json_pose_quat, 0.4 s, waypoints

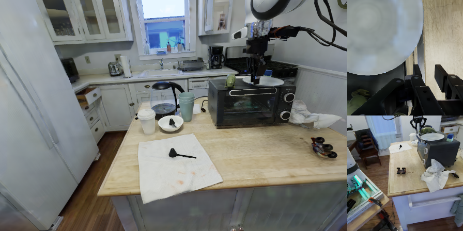R 567 -166 252, -7 -15 -99, -74 67 -4, 26. Camera 316 473 417, 71 -53 -46, -63 -77 -7
{"arm": {"position": [0.567, -0.166, 0.252], "rotation": [0.064, 0.403, -0.912, 0.052], "gripper": 0.026}}

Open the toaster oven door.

{"arm": {"position": [0.573, -0.162, 0.256], "rotation": [0.050, 0.420, -0.905, 0.049]}}
